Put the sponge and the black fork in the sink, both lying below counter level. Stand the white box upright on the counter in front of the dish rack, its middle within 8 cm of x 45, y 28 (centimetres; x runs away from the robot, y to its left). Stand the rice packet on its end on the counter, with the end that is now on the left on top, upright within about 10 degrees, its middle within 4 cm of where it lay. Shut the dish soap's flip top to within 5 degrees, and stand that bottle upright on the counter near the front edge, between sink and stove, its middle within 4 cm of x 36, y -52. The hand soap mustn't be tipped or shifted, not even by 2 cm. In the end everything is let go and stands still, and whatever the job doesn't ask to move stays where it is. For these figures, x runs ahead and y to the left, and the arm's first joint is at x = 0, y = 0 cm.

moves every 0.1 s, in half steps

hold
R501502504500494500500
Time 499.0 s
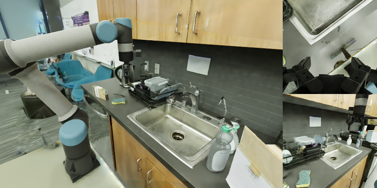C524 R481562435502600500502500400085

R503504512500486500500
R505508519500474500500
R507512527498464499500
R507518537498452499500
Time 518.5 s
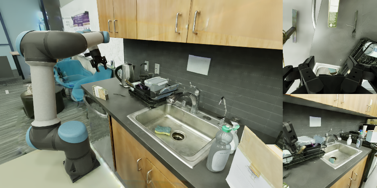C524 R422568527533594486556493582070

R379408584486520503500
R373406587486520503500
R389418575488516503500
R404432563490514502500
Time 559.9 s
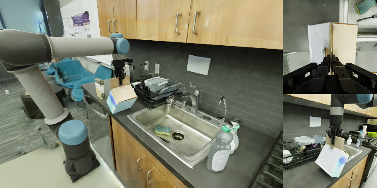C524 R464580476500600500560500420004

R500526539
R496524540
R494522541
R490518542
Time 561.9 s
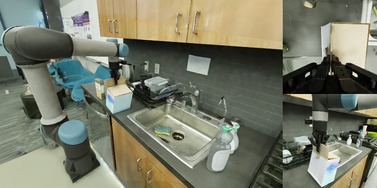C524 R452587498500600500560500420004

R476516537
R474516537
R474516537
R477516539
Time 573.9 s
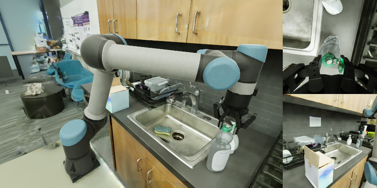C524 R582586359499600500571501430040

R494494510500500498460
R496492509500498498460
R498492507500498498465
R498492507500498500468
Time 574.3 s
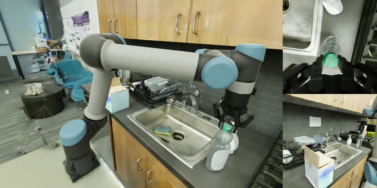C524 R582585359500600500571500430030

R498486507500498500470
R498478507500500500470
R500478506500500500470
R500480506
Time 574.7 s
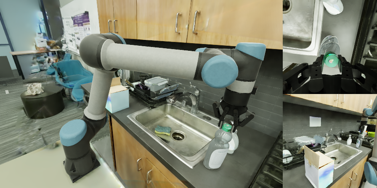C524 R581584360499600500571500430029

R499484504
R501488504
R501488504
R501490504
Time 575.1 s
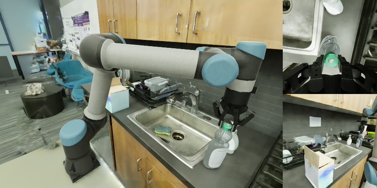C524 R581584360499600500571501430029

R501490504
R501492504
R500494502
R500498502
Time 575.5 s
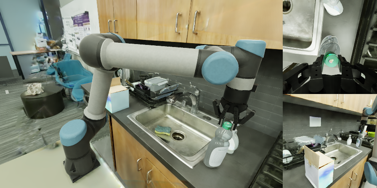C524 R582582360500600500571500430029

hold
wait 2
R495502489
R488502478
R484502469
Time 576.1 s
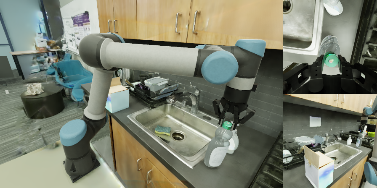C524 R581582360500600500571500430029

R480504462
R479504458
R479504456
R478504454
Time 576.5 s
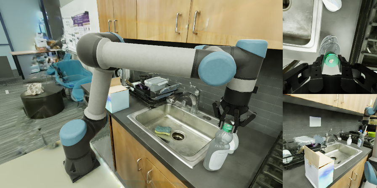C524 R579582355500600500571500430029

R478504454
R478504454
R478504454
R479508458
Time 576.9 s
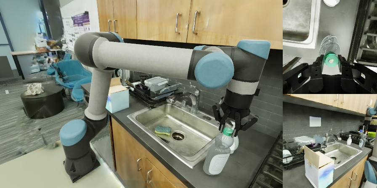C524 R577582350500600500571500430029

R480512462
R484520471
R488524478
R492522485
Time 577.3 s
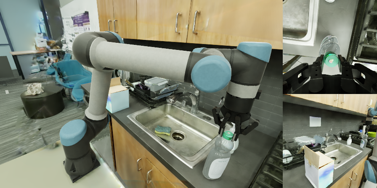C524 R575584347500600500571500430029

R496518491
R497514495500500500531
R499510496500500500531
R499506496500500500531
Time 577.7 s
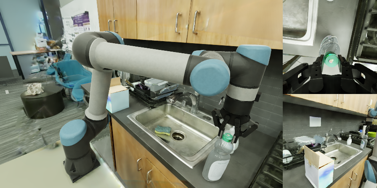C524 R575585346500600500571500430031

R500504498500500500531
R500482498500500502527
R500460498500500502512
R493424498500500502505
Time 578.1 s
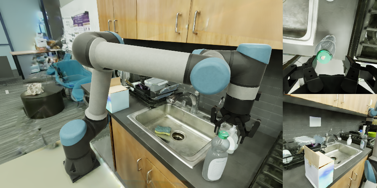C524 R575583346500600500571500430060

R487394497500500500505
R468382494500500500518
R451374492500500500518
R446390491500500500522
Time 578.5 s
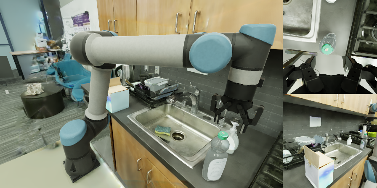C524 R572572346500600500571500430065

R446404491500500500520
R459434494500500500511
R474456494500500500507
R484474496
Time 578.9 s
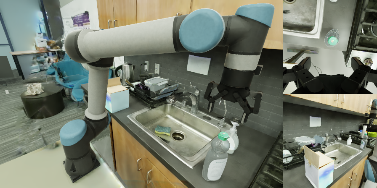C524 R566562345499600500571500430085

R493486498
R496490499
R498494499
R500496498
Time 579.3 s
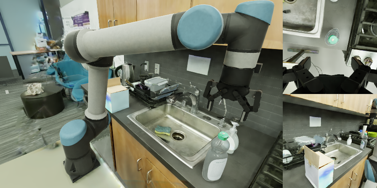C524 R566561345499600500571500430085

hold
hold
hold
hold
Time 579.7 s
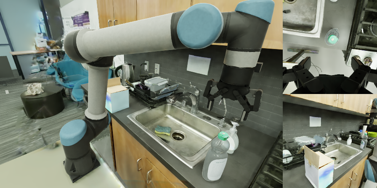C524 R566560345500600500571500430085

hold
hold
hold
hold
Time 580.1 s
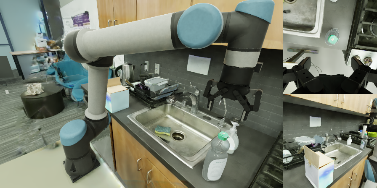C524 R566560345500600500571500430085

hold
hold
hold
hold
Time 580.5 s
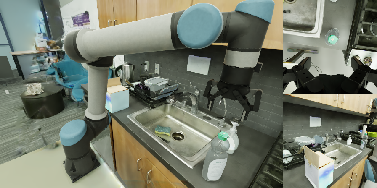C524 R566560345500600500571500430085

hold
hold
hold
hold
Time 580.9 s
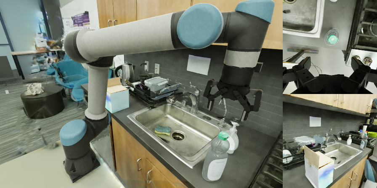C524 R566560344500600500571500430085

done
